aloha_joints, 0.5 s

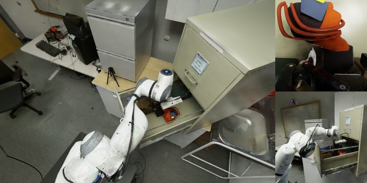R joints 104 -36 -109 -87 -42 94 -54, 577 -279 240, -8 -10 -99, -79 61 1, 82. Camera 108 -350 1098, 49 28 -82, 50 -87 0
[1.822, -0.636, -1.898, -1.526, -0.727, 1.636, -0.939, 1.00]

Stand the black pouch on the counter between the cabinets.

[1.801, -0.661, -1.908, -1.600, -0.747, 1.727, -0.911, 0.95]
